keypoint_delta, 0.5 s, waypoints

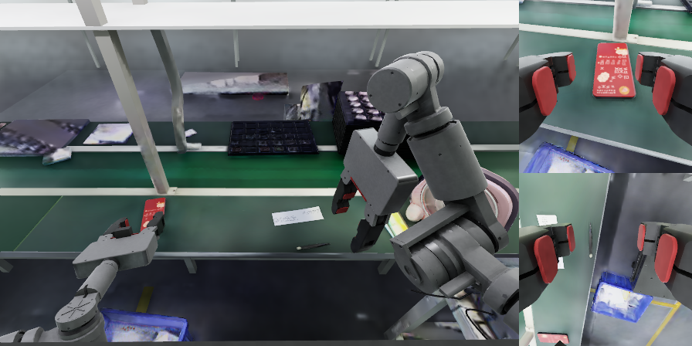R 254 598 422, -1 100 4, 20 4 -98, 106. L -429 727 542, -18 50 85, 98 4 19, 106. Base. Camera 1528, 0 68 74, 100 1 0

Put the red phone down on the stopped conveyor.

R500500500500499500500500500 L500500500505500500496500499 B524496501
